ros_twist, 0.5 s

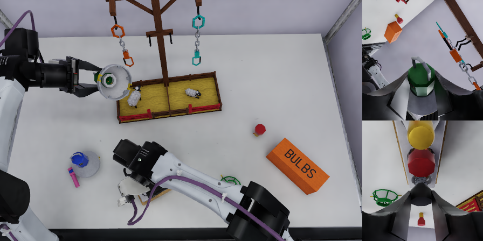R 230 4 79, 4 -4 -100, 88 48 1, 32. L 434 173 271, 28 -79 -55, 81 -11 58, 36. Camera 68 -35 899, 37 2 -93, 0 -100 -2

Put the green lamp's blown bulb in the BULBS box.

right_twist: {linear: {x: -0.001, y: 0.001, z: -0.001}, angular: {x: 0.00, y: 0.00, z: 0.00}}
right_gripper: {position: 0.000}
left_twist: {linear: {x: 0.000, y: 0.000, z: 0.000}, angular: {x: 0.00, y: 0.00, z: 0.00}}
left_gripper: {position: 0.000}
